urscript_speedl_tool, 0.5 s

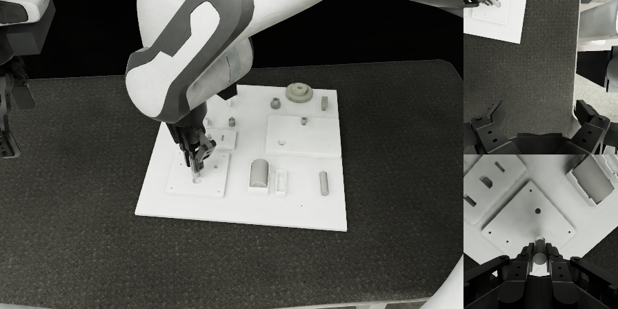R -78 637 569, 6 100 -8, 63 -10 -77, 15. L -276 410 426, 2 100 -4, 9 -4 -100, 85. Camera 706, -1 74 67, 100 1 0

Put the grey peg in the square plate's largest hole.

speedl(in_tool([0.000, 0.001, 0.011, 0.00, 0.00, 0.00]), a=5) # right
rq_move(255) # right
speedl(in_tool([0.000, 0.000, 0.000, 0.00, 0.00, 0.00]), a=5) # left
rq_move(0) # left
